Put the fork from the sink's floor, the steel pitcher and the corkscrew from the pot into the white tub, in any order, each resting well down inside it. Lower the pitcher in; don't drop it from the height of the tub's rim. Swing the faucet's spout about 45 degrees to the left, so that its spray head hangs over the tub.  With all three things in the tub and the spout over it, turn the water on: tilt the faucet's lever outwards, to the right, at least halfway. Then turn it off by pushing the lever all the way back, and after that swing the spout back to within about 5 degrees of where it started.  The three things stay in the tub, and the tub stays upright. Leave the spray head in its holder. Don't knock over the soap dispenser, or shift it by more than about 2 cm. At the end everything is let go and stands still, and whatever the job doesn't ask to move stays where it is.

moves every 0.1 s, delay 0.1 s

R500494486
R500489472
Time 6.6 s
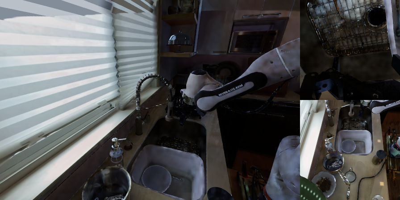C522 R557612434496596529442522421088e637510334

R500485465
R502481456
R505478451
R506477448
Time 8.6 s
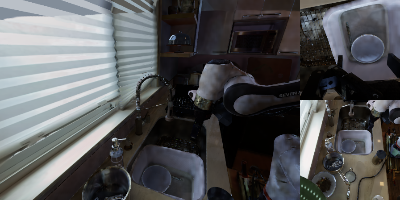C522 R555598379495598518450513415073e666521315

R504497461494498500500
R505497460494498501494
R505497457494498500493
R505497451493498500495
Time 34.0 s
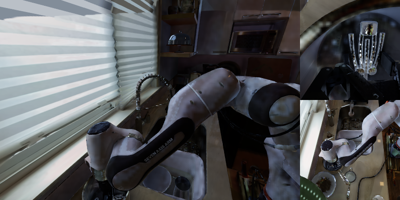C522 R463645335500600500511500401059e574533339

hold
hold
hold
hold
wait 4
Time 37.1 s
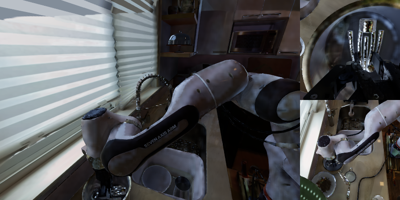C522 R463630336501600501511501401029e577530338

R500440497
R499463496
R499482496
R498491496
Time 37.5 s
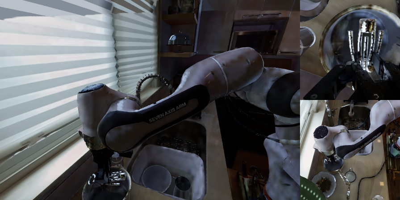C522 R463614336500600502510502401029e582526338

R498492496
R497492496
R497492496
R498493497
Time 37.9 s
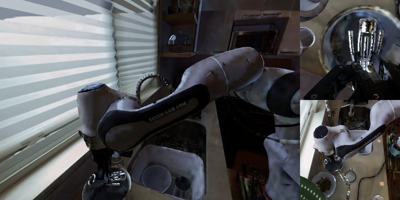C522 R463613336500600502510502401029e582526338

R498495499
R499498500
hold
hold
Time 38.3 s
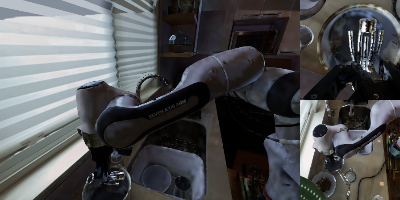C522 R463612335500600501510501401029e582526338

hold
R513500509
R526499516
R534498520
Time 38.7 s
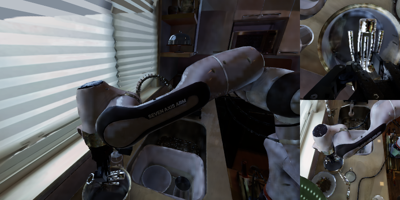C522 R463612336500600500511500401029e582526338

R544497523
R549495524
R552496525
R543497519
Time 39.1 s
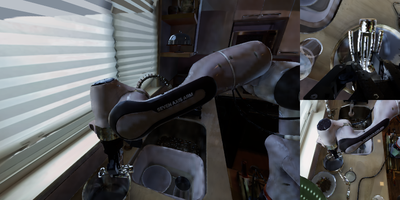C522 R472611342502600500511500401029e589522339

R542501522500502502490
R541505525500504502490
R543508530500505503490
R535507524501504503490
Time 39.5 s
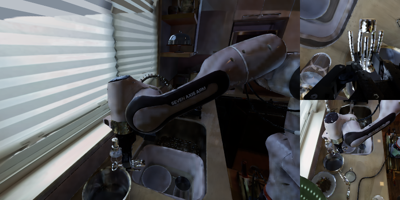C522 R482611349503600499509499400029e597517340

R534509526501506503490
R533511528501507503490
R534514533501509503490
R528511527500508503490
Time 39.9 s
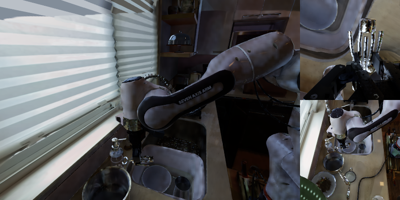C522 R491614358503600500504500400029e603515341

R528512528500508503490
R527514529501509503490
R529516533501510503490
R525513527501509503490
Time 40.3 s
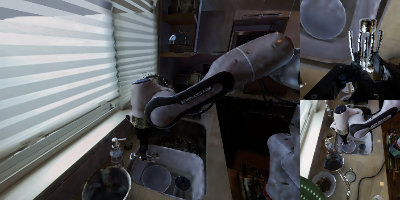C522 R497618367503600499496499400029e606514342

R525516527501509503490
R525518527501510503490
R527522529501511503490
R523518523501509503490
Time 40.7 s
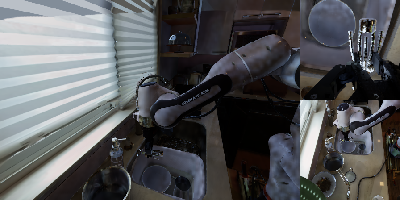C522 R503623377502600499488500401029e608514343

R521523521501509503490
R519528519501508503490
R520534521501509502490
R516529517501507502490
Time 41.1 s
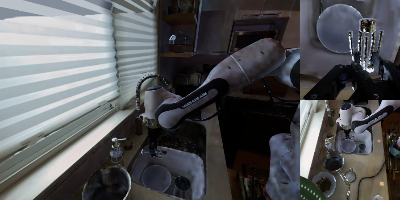C522 R508630384502600499481500402029e608514344

R513535515501507502490
R510539512501506502490
R509545512501506502490
R508538510501505501490
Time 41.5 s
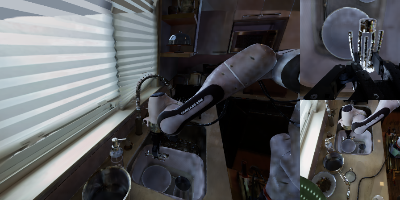C522 R512639389501600499476500403029e605515347

R506540508501504501490
R504542506501503502490
R503547504501502502490
R504538503
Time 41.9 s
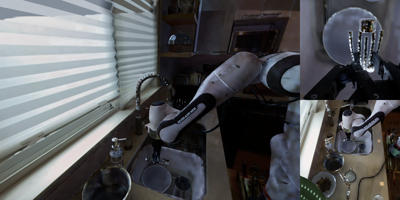C522 R513651391501600499473500404029e599518349

R504540503
R503542503
R503546504
R503538503
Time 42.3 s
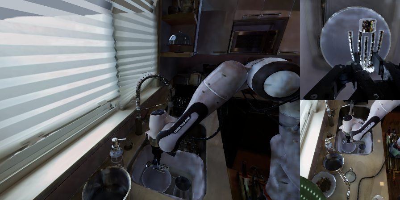C522 R513663392501600499473500404029e592522352

R503540503
R501540502
R500541502
R499537502
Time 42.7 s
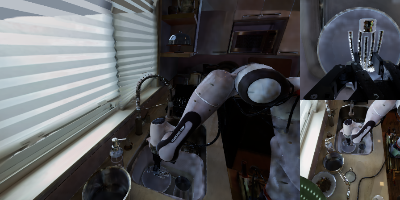C522 R514675392502600499472500404029e585527355

R498533503
R497527503
R497522503
R497518503
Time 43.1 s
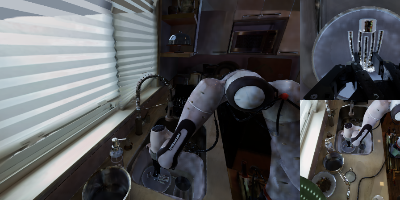C522 R514684392502600499472500404029e580532357

R498514503
R498512502
R499511502
R499510501
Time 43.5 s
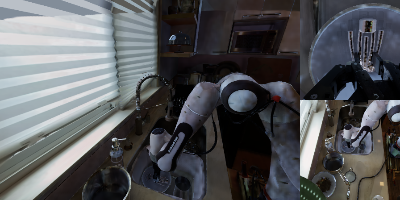C522 R514689393502600499472500404029e577535359

R499511501
R499509501
R499506501
R500504501
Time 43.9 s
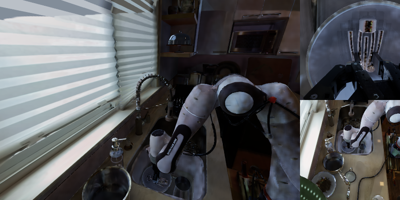C522 R513691393502600500472500404029e575537360

R501502501500500502527
R502502500500500502527
R503502500500500501527
R504501499501500501520
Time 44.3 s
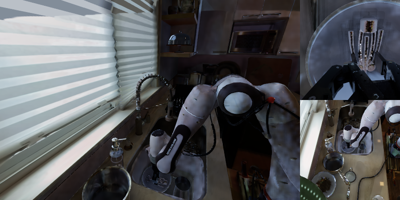C522 R513692393500600499472500404041e575537360

R503501498500500500511
R503500497
R502500498
hold
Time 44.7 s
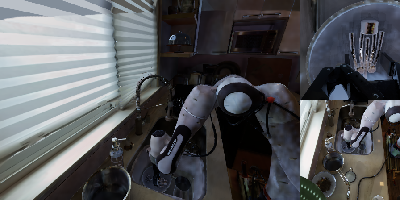C522 R513693393500600500472500404057e575537360

hold
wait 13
R502480499
R505461499
R509440497
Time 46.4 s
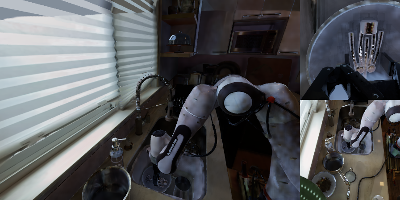C522 R513691393500600500472500404057e577536360

R514426496
R524421497500502499500
R534422498501503498500
R548431501501505498500
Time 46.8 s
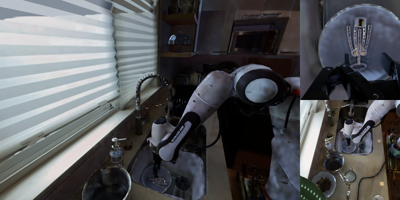C522 R514672393498600499471498404057e588525355

R559440503501508498500
R560454504501509498500
R558465504501509498500
R554471504501509498500
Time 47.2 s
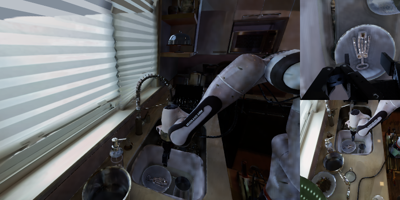C522 R528655395498600499466498406057e606515349

R539481503501507498500
R537482506501507498500
R538481509501507498500
R543479512502507498500
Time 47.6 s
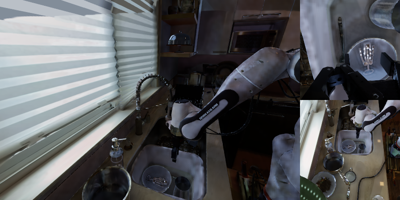C522 R540648397498600498460498408057e618511345

R534482511502506498500
R532483517502503499494
R531485524501501499494
R534487532
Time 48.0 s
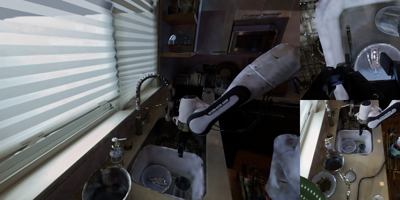C522 R549644400498600499456499410053e627510342

R527491527
R523494531501496498494
R519496536501493497494
R519497543501491497500
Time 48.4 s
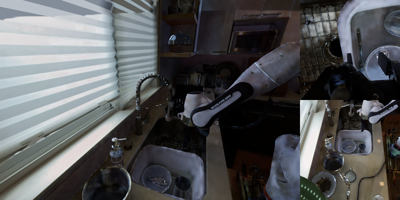C522 R557642408497600499457498410047e630510342

R514498538501493497500
R514500543501494496500
R514502546500494495500
R516503552500493495500
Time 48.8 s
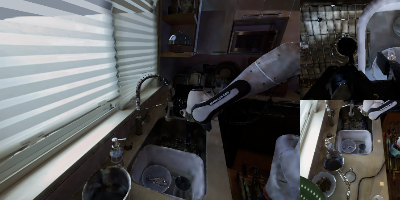C522 R562640417497600500463498407044e630510344

R512504543500495495500
R512505545499496495500
R512506546499497494500
R514506551499497494500
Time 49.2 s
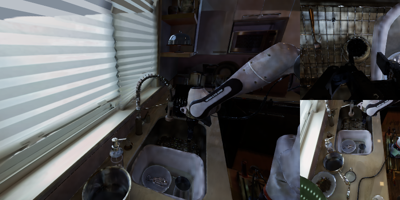C522 R566641428499600500468500405044e626511348

R510505543499498495500
R511507544498498495500
R511509546498499494500
R514510552498499494500
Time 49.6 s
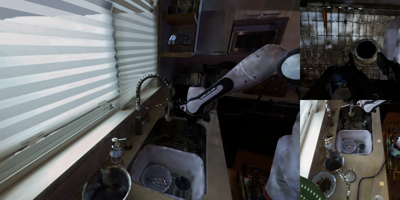C522 R570642439501600500470500405044e621512353

R510509543499499495500
R509518541499499495500
R508527539498499495500
R508534540498499495500
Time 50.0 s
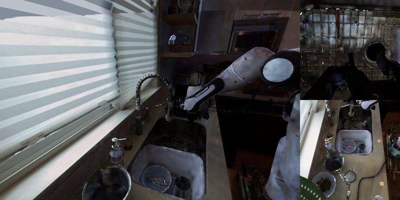C522 R574644449503600499470500405045e614515359

R507543537499499495500
R504550532500499495500
R500554528501499496500
R497542522501499497500
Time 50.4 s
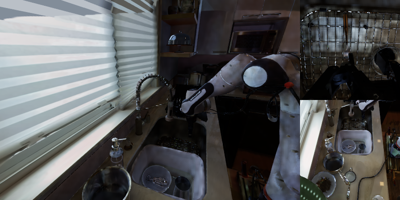C522 R577655455506600497470499405045e607520367

R496542519
R496542518
R496543517
R497539516
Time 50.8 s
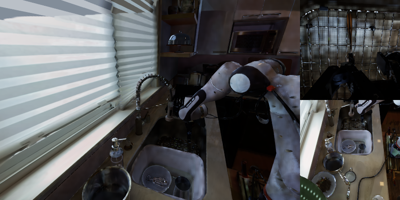C522 R577666457507600497471499404045e600526373

R497536515
R497531514
R496526514
R496523513
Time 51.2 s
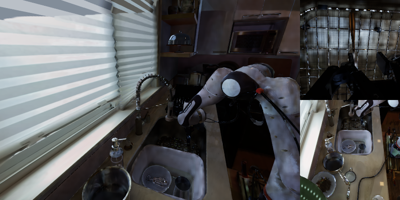C522 R577675458508600497471499404045e597530377

R496520513
R496518512
R497517511
R497517511
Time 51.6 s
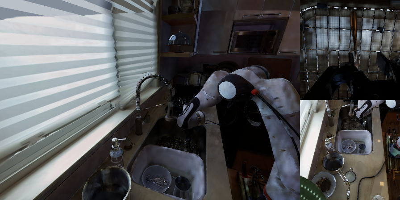C522 R577680458508600497471499404045e595533380

R497517511
R496514511
R496512511
R496509511
